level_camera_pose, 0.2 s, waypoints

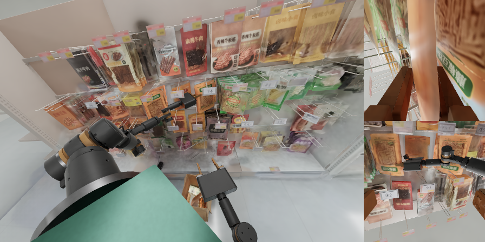R 32 556 340, -26 -5 96, -97 1 -26, 72. L 58 445 843, 92 -10 38, -38 -1 92, 14. Base. Head 49 43. Camera 1356, -10 62 78, 99 16 0
R508639335474495596403501474072 L515611461592490538462499592014 B500500500 E500500

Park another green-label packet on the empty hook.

L515611461592490538462499592013
